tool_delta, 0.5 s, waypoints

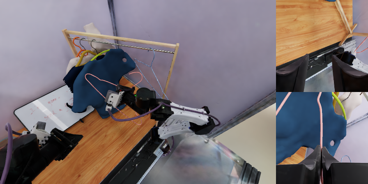R -98 402 366, -77 -4 63, 39 -82 42, 4. L -268 502 141, 7 63 77, 66 -61 44, 41. Camera 834, 0 77 63, 100 0 0

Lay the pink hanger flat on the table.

R536401506553507517496 L472576509487499479499
